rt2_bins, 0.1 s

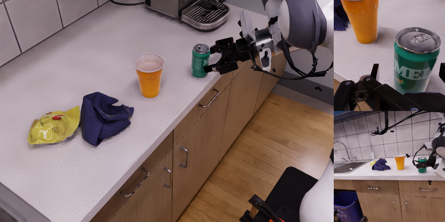R 563 -383 247, 76 53 -38, 57 -82 -1, 87. Camera 93 427 949, 43 -56 -71, -79 -61 0

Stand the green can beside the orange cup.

0 129 129 128 128 129 128 0
